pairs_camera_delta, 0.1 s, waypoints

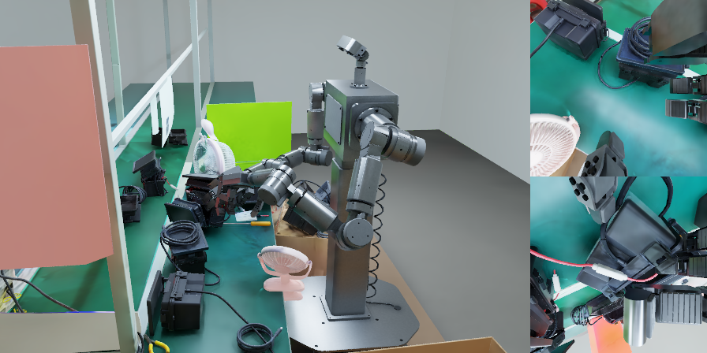R -186 107 2018, -56 73 40, 74 21 64, 71, tips -58 -52 145, -85 -143 146, -51 -144 140, -6 -90 64. L -83 120 1716, 10 99 11, -90 4 44, 76, tips -58 70 137, -72 152 129, -53 184 130, -11 105 33. Camera 906, 0 -94 -34

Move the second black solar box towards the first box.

R: position x=+5 y=+19 z=-46 rotation rx=-3.0 ry=+6.9 rz=+1.7 grip=-50 thumb thumb_x=+1 thumb_y=+0 thumb_z=+0 index index_x=+0 index_y=+0 index_z=+0 middle middle_x=+1 middle_y=+1 middle_z=-1 | L: position x=+0 y=+1 z=+0 rotation rx=+0.0 ry=+0.1 rz=-0.1 grip=+1 thumb thumb_x=+0 thumb_y=+0 thumb_z=+0 index index_x=+0 index_y=+1 index_z=+0 middle middle_x=+0 middle_y=-1 middle_z=+0 ring ring_x=+0 ring_y=+0 ring_z=-1
